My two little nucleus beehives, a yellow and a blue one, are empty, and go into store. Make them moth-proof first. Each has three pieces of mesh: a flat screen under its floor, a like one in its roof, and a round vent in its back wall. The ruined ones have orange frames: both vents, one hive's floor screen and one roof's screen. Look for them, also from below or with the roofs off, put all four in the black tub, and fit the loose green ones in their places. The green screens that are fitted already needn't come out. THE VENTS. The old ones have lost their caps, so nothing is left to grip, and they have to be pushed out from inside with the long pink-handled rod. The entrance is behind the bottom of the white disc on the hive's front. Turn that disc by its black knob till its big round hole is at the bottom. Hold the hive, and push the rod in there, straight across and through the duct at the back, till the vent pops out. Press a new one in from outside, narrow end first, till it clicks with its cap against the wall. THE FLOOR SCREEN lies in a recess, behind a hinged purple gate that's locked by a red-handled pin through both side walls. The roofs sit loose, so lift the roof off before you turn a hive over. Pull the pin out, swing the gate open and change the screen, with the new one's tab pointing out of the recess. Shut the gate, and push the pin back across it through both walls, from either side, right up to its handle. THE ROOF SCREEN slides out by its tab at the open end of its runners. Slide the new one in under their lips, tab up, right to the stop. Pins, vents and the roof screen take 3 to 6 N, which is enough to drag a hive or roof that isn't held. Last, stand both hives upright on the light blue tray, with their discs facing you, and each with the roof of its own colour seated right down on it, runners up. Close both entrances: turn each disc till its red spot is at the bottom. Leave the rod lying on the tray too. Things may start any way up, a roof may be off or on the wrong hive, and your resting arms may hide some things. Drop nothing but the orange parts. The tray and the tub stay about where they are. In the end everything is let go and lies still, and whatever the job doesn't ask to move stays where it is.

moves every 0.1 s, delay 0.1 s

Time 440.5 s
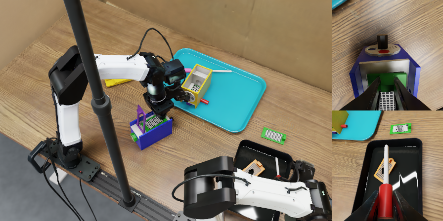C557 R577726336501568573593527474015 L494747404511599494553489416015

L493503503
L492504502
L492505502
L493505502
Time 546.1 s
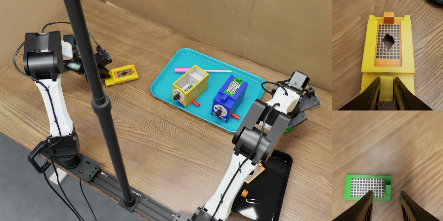C557 R612755405545587517538499407028 L439761464566571526534503406016

L499511497497500500484
L499511497497500500484
L499511497497500500484
L499511497497500500490
L499511497497500500490
L499511497497500500490
L499511497497500500490
L499511497497500500490
L499511497497500500490
L499511497496500500490
L499511497496500500490
L499511497497500500516
L499511497497500500516
L499510497497500500513
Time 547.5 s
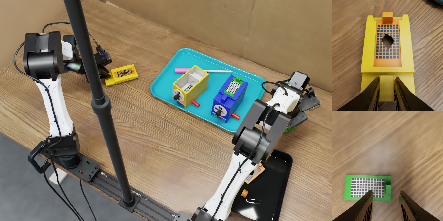C557 R612755405545587517538499407028 L439763463566571524534500406030

L499503499
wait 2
L499497503
L499495505501501501500
L499496505
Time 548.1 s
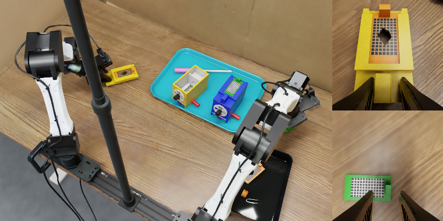C557 R612755405545587517538499407028 L439764463566571524534499406031

L498498506
L499499506
L499500505501501501500
L499500505
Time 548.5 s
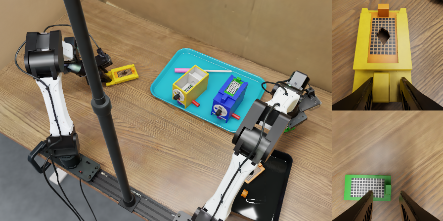C557 R612755405545587517538499407028 L439764463566571523534498406031

L499500505
L499500505
L499500505
L499500504
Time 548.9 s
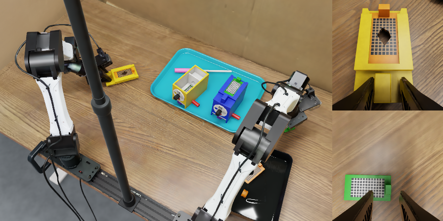C557 R612755405545587517538499407028 L439764463567571523534498406031

L499500503
L499500502
L499500502
hold
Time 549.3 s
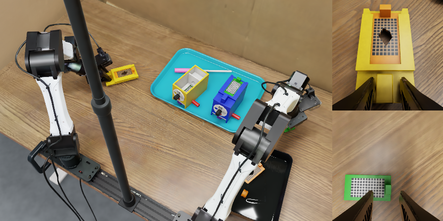C557 R612755405545587517538499407028 L439764464566571523533499406031

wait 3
L499500500500500500469
L499500500500500500469
L500500499500500500485
L500500498500500499484
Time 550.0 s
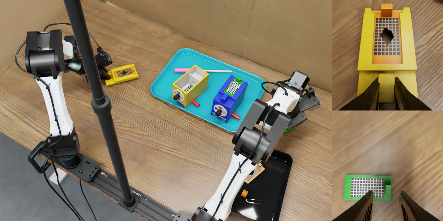C557 R612755405545587517538499407028 L439764464566572523533500406016

L500500498500500499484
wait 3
L501500498
L501500498
L501500498
L501500498
L502500498
L502497494499498499490
L501494490499496499490
L500483494499496499490
L499471501499496500490
L501458504502499500490
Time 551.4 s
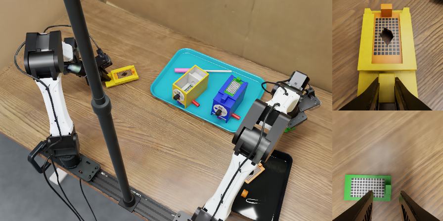C557 R612755405545587517538499407028 L439763462566572523534498406016

L502447508507501499490
L506447499509504498490
L509454487507506498490
L510465484505506498490
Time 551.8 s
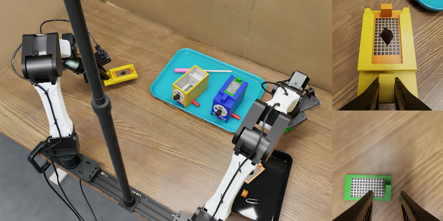C557 R612755405545587517538499407028 L439754457566573519534495406016

L514472477505509497490
L518475470505511497490
L520474469506512497490
L523474469507513497490
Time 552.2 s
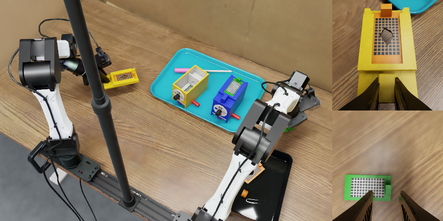C557 R612755405545587517538499407028 L443750447567573513526493404016

L526476468507514496490
L527479466505515496490
L529481466505515496490
L531482468505515496490
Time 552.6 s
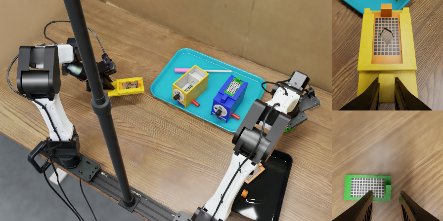C557 R612755405545587517538499407028 L450748435568573504512494401016

L532483468505515496490
L534486470505514497490
L536489472504514498490
L531490477503511499490
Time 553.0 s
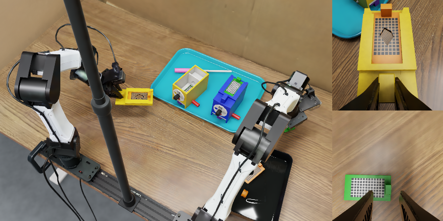C557 R612755405545587517538499407028 L458747426568573495496496400016

L531493480502509499490
L532496479500509499490
L535498475498511499490
L524496484498506499490
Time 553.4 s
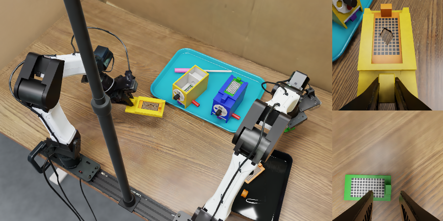C557 R612755405545587517538499407028 L469747418567573485481497402016

L526494490500506498490
L533492494501508497490
L543489492502511496490
L535486499503507496490
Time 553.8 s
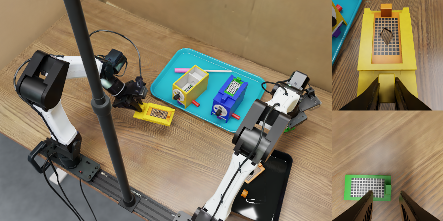C557 R612755405545587517538499407028 L477749412565573478471497404016

L537487501503507496490
L540493499503509496490
L544496496503511496490
L539500496502510497490
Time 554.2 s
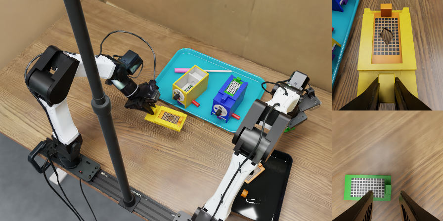C557 R612755405545587517538499407028 L490750409562572471458499409016

L533501500502507497490
L529501503502505497490
L522497504501503497490
L517497504501502497490
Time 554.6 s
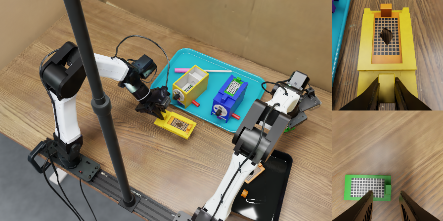C557 R612755405545587517538499407028 L497755408559573466451499413016

L514497504501501496490
L512498503501501497490
L511498501
L510499500
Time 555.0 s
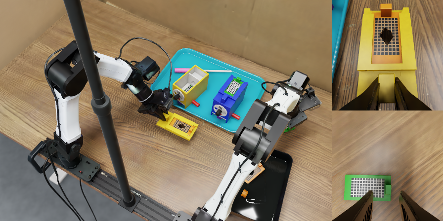C557 R612755405545587517538499407028 L498757408560573466450500413016

L509498500
L506499499499500499490
L504501498498500500490
L504500498
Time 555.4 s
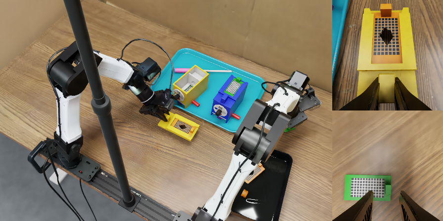C557 R612755405545587517538499407028 L499758408560573466450501413016

L505498498
L505495499
L505495499
L505495499
L505495499
L505495499
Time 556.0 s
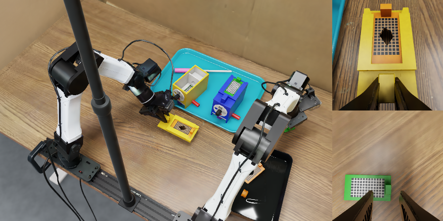C557 R612755405545587517538499407028 L499759408559573465450499413016

L504495500
L504495501
L504495501
L504495501
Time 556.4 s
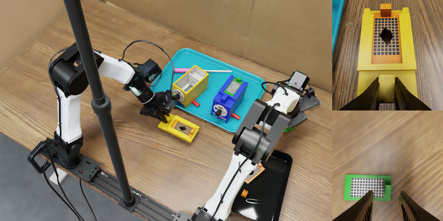C557 R612755405545587517538499407028 L499759408559573465450498413016

L503495502
L503496502
L502496502
L501497502
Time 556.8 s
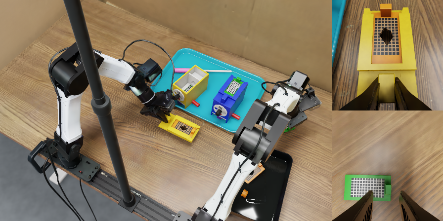C557 R612755405545587517538499407028 L500759408560572465450499413016

L501498501
hold
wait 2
R494506498500495501500 L500502500
R489512496499491502500 L499504500
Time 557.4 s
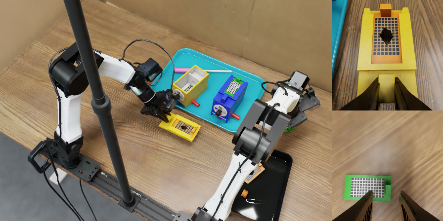C557 R612755405546587518538499407028 L500758408560572465450499413016

R481512493500486502500 L499509500
R475506491501483502500 L498514499
R474493492503481501500 L496518497498501502490
R477483494505480500500 L494521494497501504490
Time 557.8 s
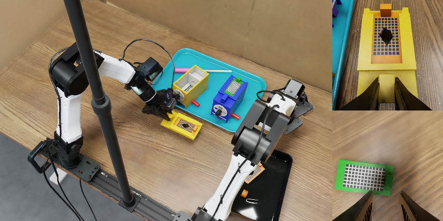C557 R606761402541588523550499414028 L502759409562571467450503413016

R480483495505482500500 L493520494497501504490
R483486496504485500500 L494515495498501503490
R486488497504488500500 L494514495498501502490
R489488497504490500500 L494513495
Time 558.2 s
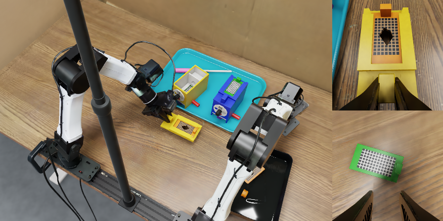C557 R602758402538587532563501422028 L502761409561571466450501413016

R490486497504492500500 L494513495498501502490
R490485498504492500500 L493513494498501503490
R491485498505493500500 L493513494498501503490
R493488497504495500500 L493512494498501503490
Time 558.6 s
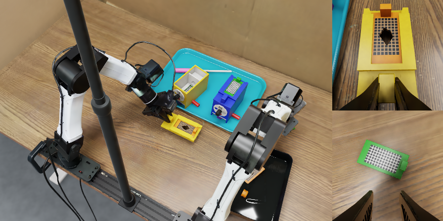C557 R600756402536586536568502427028 L502761409561571466450501413016

R494491496503496500500 L493512494498501503490
R496493496503498501500 L494511495
R496493496 L495508496
R497492496 L496504498
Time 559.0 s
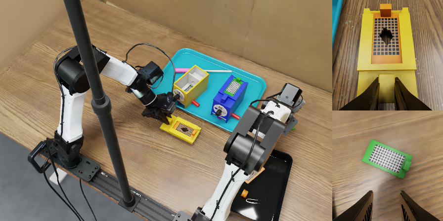C557 R599756402535586538570503429028 L501764408560572464449499414016

R497492496 L498502499
R499493497
R500496498
R501500498
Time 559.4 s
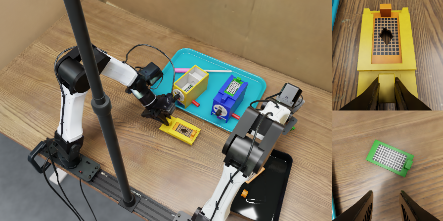C557 R598753402534585540571505430028 L500764408560572464449499414016

R501501498
hold
R493499496501493499506
R485498493502486499506
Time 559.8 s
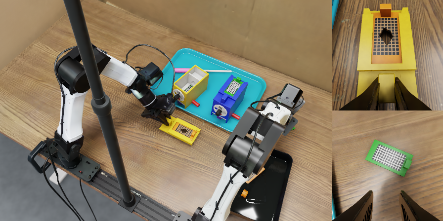C557 R598754402534585541571505430029 L500764408560572464449499414016

R477497493502479499500
R473496496503475499500
R470496499504473500500
R469498499504473500500
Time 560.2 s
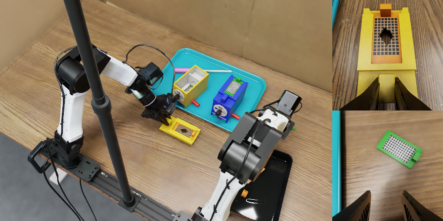C557 R592753398526583549583507444033 L500764408560572464449499414016

R467499496503472501505
R464501494502472502505
R464500494503472502500
R464499495503472502500
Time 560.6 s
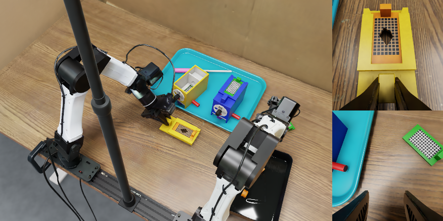C557 R581752396509582557595509471038 L500764408560572464449499414016

R465498496504472501500
R466497497505472501500
R463497497505471501506
R461497497505470501506
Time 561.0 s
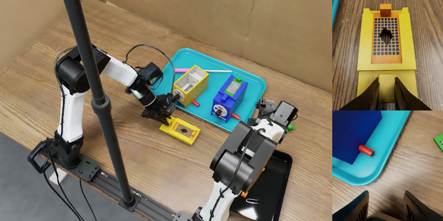C557 R573751394495580560599510494040 L500764408560572464449499414016

R462493500507470500500
R464489504508470499500
R464492505507470500500
R462494507507469500500
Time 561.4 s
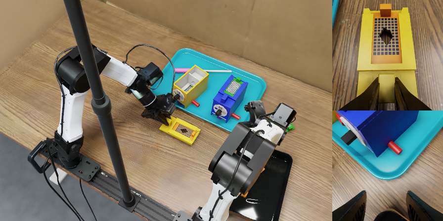C557 R564750392479577560597510521044 L500764408560572464449499414016

R464493508508469500505
R466492508509469500505
R467494505508470500505
R467496504508470501500
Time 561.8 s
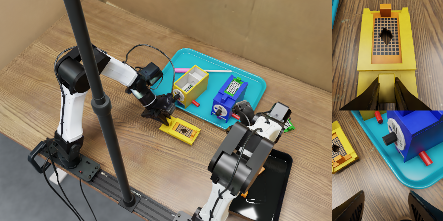C557 R554748391462574555587509548049 L500764408560572464449499414016

R467496504508470501500
R468496504508471501500
R468497505508472500500
R469498505508473500500
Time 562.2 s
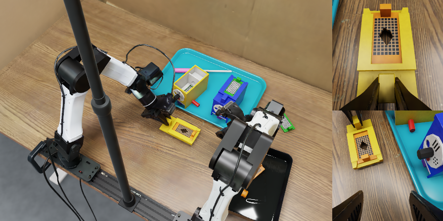C557 R544747389448572546571507570051 L500764408560572464449499414016

R472506504506478500500
R478512503504484500500
R481515501501488501500
R483517499499491502500
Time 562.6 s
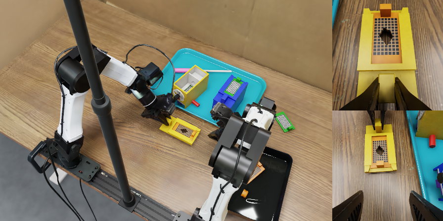C557 R537747389441571538554500584051 L500764408560572464449499414016

R485516499498493502500
R485515499497496503500
R485515500496497503500
R485515501495498503500
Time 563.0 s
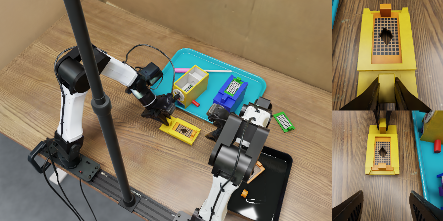C557 R535749390440571537550497586051 L500764408560572464449499414016

R485515501495499504500
R487515500494500504500
R489516499494500504500
R491515500496500503500
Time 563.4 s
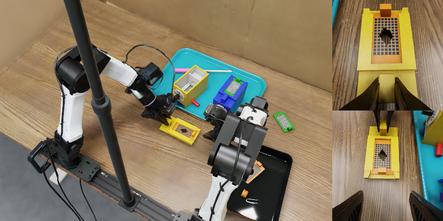C557 R533750391440570538549496587051 L500764408560572464449499414016

R492515498496500503500
R491513497494500503500
R491511497494500504500
R492511498494500503500
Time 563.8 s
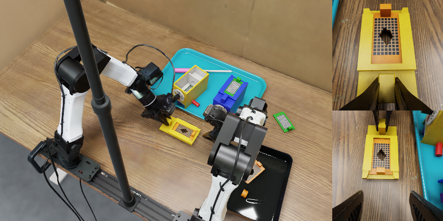C557 R533751391440570539550495587051 L500764408560572464449499414016

R492511498495499503500
R494509498496499503500
R497505499497500502500
R498501499
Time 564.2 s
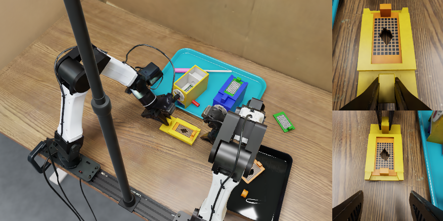C557 R532753391439570536549499587051 L500764408560572464449499414016

hold
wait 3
R498501502
R495503502
R491507503
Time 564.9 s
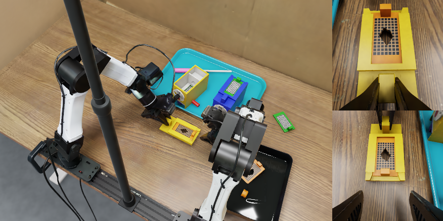C557 R531754391438570535549501587051 L500764408560572464449499414016

R488511503
R485516502499501501493
R485517501498501501493
R489513500497501501500
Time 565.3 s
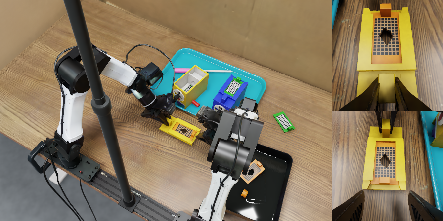C557 R527757393438570536549498587046 L500764408560572464449499414016

R492511500497502501500
R494511501
R494511501
R496509499
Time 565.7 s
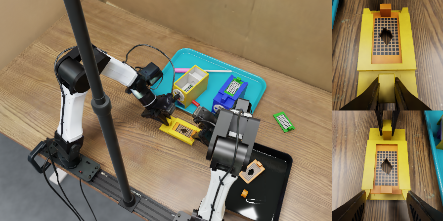C557 R523760394437569535549500587044 L500764408560572464449499414016

R497509499
R498509500
R497510500
R497510499
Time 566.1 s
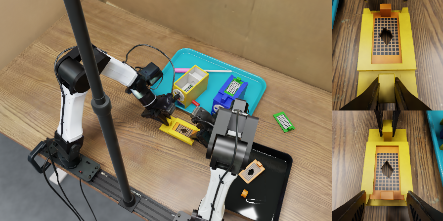C557 R522761395437569535549501587044 L500764408560572464449499414016

R498509499
R499507498
R501506498
R501505498
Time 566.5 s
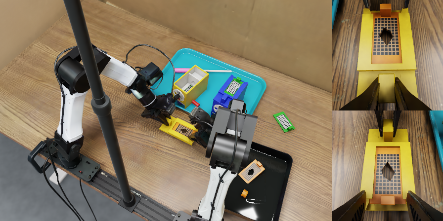C557 R521762395437569535550501587044 L500764408560572464449499414016

R502505498
R502505498500500498460
R501504498500500499460
R501503499500500499481
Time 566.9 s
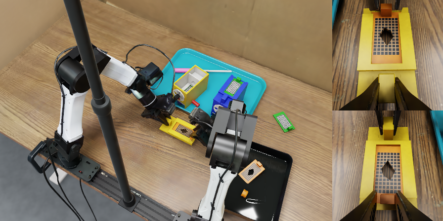C557 R521763395438570536550500587015 L500764408560572464449499414016

R500503498499500499486
R501502498499500499486
R501502498499500499486
R500502498
R500502498
R500502498
R501502498
R500502498
R500502499
R500502499
R501502499
R500502499
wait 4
R500499498500500502490
R501497498501500504490
R505497497501500503490
R508498495
R513498491501499503490
R519498488
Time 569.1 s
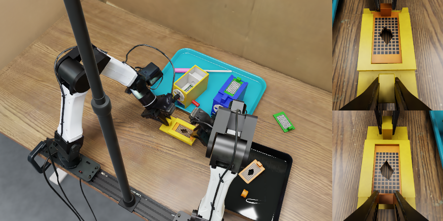C557 R522763394437569536550501587016 L500764407560571463449499414016

R525498486502499502490
R528498487503500501490 L500500502
R532497486503500501490 L500500503
R535497485503500500490 L500500503
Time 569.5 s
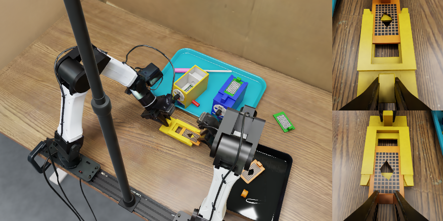C557 R528763390436569535550502587016 L500764406559571462448499415016

R540496485503500498490 L501501504
R543494485503500496490 L501500506
R545478487505501494490 L501500508503498500490
R547462489507503493490 L500500510503498500490
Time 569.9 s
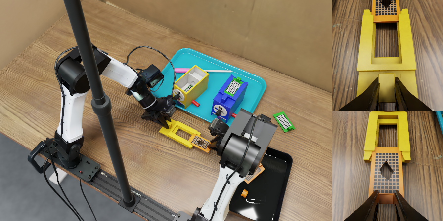C557 R537762382435569533551506586016 L500764404559570460447496415016

R547448490510506492490 L500500512504497500490
R548434497514508491490 L500500511504497500490
R554433496516512492490 L500500510503498501490
R558440492515514493490 L499500507
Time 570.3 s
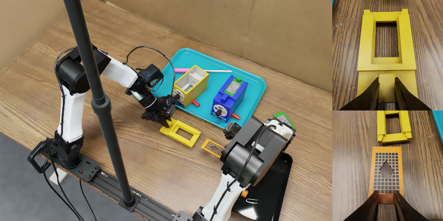C557 R548752372439571534557510581016 L501764405560570461447498415016

R556460489513515494490 L500500505
R553474490512514495490 L500500505
R547482490510513496490 L500500505
R544494491509512496490 L500500504
